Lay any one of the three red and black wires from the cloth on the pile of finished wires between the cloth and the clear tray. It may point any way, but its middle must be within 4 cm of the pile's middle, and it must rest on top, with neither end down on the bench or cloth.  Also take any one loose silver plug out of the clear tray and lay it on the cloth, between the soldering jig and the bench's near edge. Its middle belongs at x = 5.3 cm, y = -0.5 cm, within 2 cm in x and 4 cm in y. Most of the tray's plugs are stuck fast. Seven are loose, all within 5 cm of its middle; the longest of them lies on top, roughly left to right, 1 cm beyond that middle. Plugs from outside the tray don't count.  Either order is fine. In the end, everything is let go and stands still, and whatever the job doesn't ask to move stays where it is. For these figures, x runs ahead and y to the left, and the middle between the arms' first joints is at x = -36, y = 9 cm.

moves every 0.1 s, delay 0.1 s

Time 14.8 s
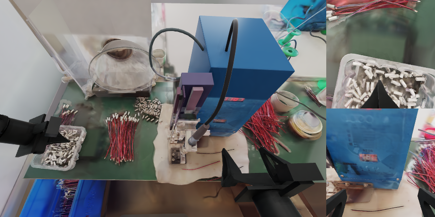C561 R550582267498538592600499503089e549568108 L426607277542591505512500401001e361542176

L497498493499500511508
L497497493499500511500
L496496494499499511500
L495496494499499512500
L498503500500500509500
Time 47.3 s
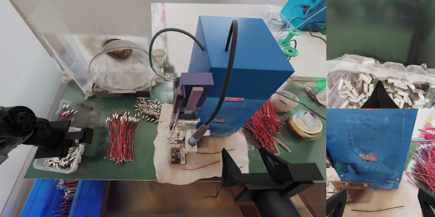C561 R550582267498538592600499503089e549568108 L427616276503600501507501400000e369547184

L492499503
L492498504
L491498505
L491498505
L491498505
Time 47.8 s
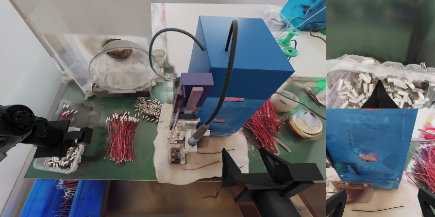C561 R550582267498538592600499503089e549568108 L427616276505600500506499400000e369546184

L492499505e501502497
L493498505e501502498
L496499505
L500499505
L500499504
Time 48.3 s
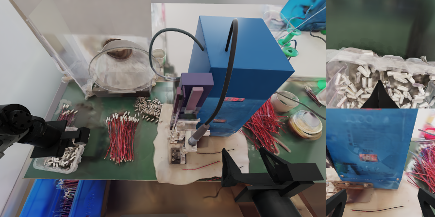C561 R550582267498538592600499503089e549568108 L425616275504600499507498400000e368546184

L500499504
L500498504
L500499504
L500499504
L500499504
L500499504
L500499504
L500499504
L498486502502500500514
L496473500502500500512
L495463501502500500540
L496458505502500500540
L499470507502500499536
L501483509503500499518
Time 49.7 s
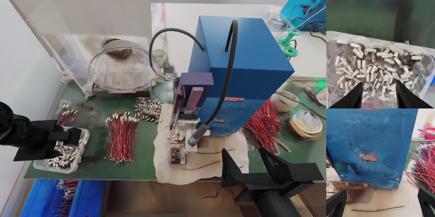C561 R550582267498538592600499503089e549568108 L423607273502600498506498400047e364543183

L503492505502500499507
L504494503
L504494503
L503493504
L503495503
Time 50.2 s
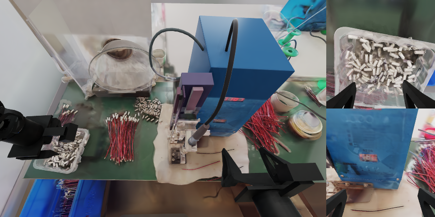C561 R550582267498538592600499503089e549568108 L422604275503600500506500400059e363542183

L502496502
L501498501
hold
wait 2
L497500498500503498492
L494501496500507496492
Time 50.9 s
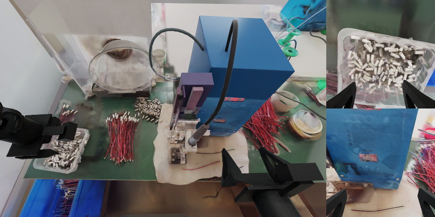C561 R550582267498538592600499503089e549568108 L423603275504600501506500400058e363541183

L490503492499511493481
L485506489499512492486
L483506487499513492478
L482507486498514492486
L485506488497512493481
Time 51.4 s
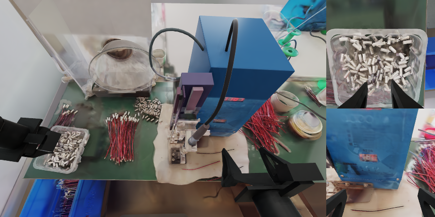C561 R550582267498538592600499503089e549568108 L419604271518598498485501401025e359539178

L486505492498509494488
L492508497499506496494
L496512500499503498500
L499509501
L502507502
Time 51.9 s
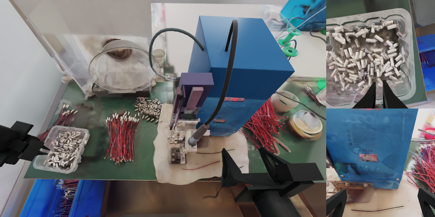C561 R550582267498538592600499503089e549568108 L413607269524597493474500403009e356537176

L504507502
L505508502
L503508503
L503507504
L503507504
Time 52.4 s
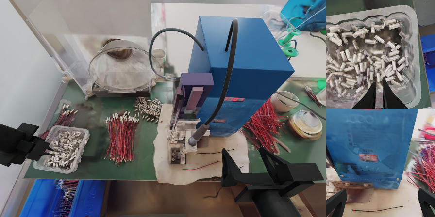C561 R550582267498538592600499503089e549568108 L414610270524597493474499403009e358538176

L502504503
L501502502
hold
hold
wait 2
L501503502
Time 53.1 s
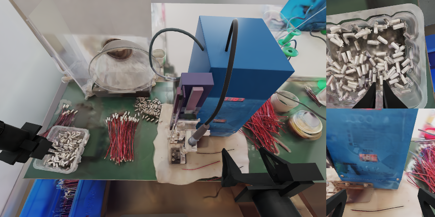C561 R550582267498538592600499503089e549568108 L415611271525597493474499404009e359539177

L502505503
L502505502
L502505503
L502506504
L501504503
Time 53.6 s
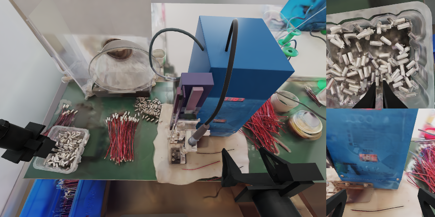C561 R550582267498538592600499503089e549568108 L415614272524597493473499404009e360540178

hold
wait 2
L500502500
L500505500
L500506500
L500506499
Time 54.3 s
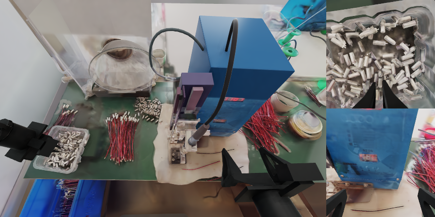C561 R550582267498538592600499503089e549568108 L415615273525597493473500404009e361541178

L500503500
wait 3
L500503498
L500504496
L500505495499500501500
L499505495
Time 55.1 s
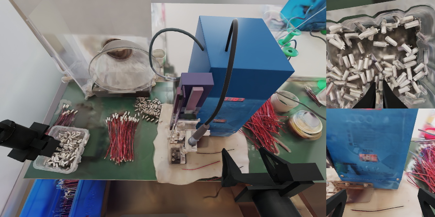C561 R550582267498538592600499503089e549568108 L416616273525597493473500404009e361542178

L499504496
L499503497
L499503497
L499503497
L499503497
L499503497
L499502498
L499502499
L499501499
L499501499
L499501499
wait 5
L499501499499500500490
L499501499499500500490
hold
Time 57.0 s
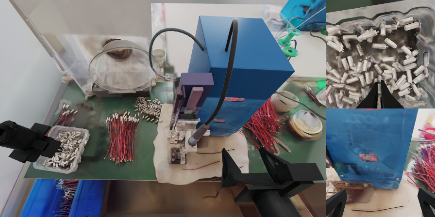C561 R550582267498538592600499503089e549568108 L416617272525597493473500404004e361542178

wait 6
L499496500
L498493502
L498489502
L500485505
L503479507
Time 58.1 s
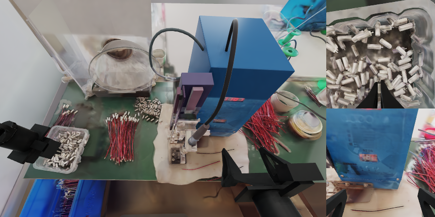C561 R550582267498538592600499503089e549568108 L416617271524597490473497404004e361542178

L503474508503500498496
L506472507503501498496
L508469507503500498496
L507477507503500498496
L505484508503500498496
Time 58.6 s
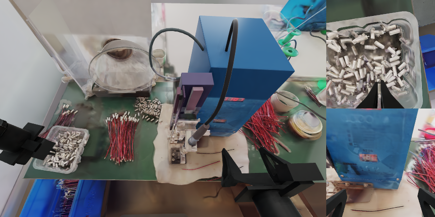C561 R550582267498538592600499503089e549568108 L416610269523597490473496404004e359540178

L503490508
L503490508
L504490507
L503490507
L503493506
L502496504
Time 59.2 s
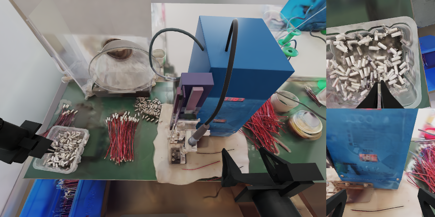C561 R550582267498538592600499503089e549568108 L417608270524597491473497404004e359539178

L501497503
L501499501
hold
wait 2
L506497498499498497496
L512495496498495493496
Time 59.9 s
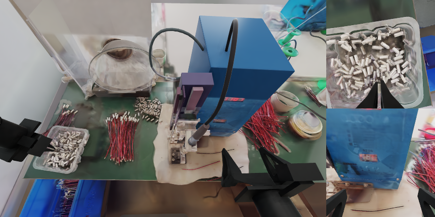C561 R550582267498538592600499503089e549568108 L417606271525596491473498404004e359539178

L519492495498492490496
L522495491497490488496
L529497487498489487496
L535500485498488488496
L527503487498493492496
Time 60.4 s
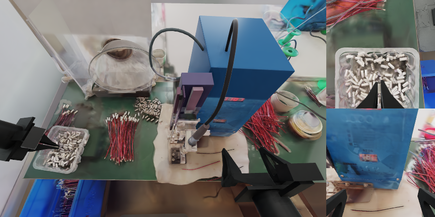C561 R550582267498538592600499503089e549568108 L426600271544590497490502400004e359541174

L528506487498494494496
L531505490499491494496
L538503489499490493496
L541505486499491492496
L541506486499491492496
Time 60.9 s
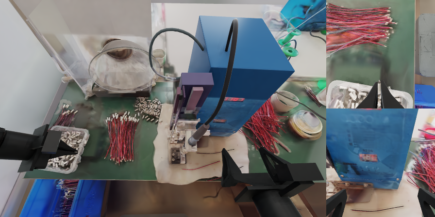C561 R550582267498538592600499503089e549568108 L441601267554584505506502400004e364548168

L540507485499491493496
L540506487499491493496
L540503488500490492496
L540504488500490492496
L541505485500491493496
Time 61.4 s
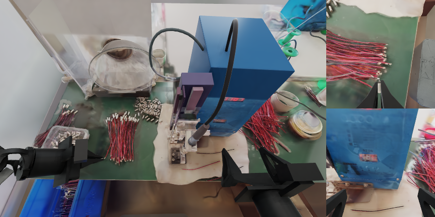C561 R550582267498538592600499503089e549568108 L460603263562577516523502403004e375558159

L540505486501490493496
L541504487501490493496
L541505486500491493496
L540505488501491493496
L540504488502491493496
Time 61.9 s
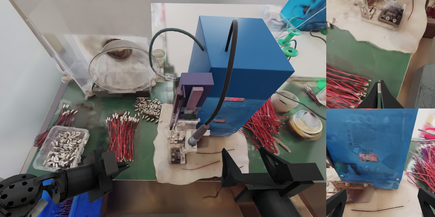C561 R550582267498538592600499503089e549568108 L479605259566569530540502408004e390567148

L540507488501492495496
L540508490500494496496
L540508492500494496496
L536509495500495498496
L532510495500497499496
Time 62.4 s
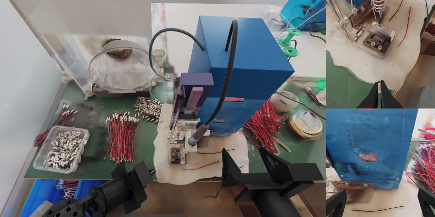C561 R550582267498538592600499503089e549568108 L497607256567562541551501414004e406573140

L526510497500497499496
L518507498
L514508498
L511508499
L509510500
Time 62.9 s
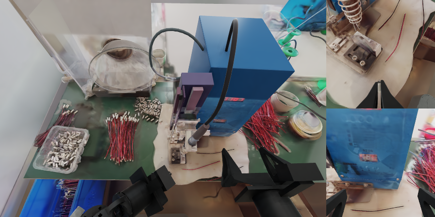C561 R550582267498538592600499503089e549568108 L507611255566562543554500416004e416575138

L508507499500499500496
L507504500
L505505499
L503508499
L502509499
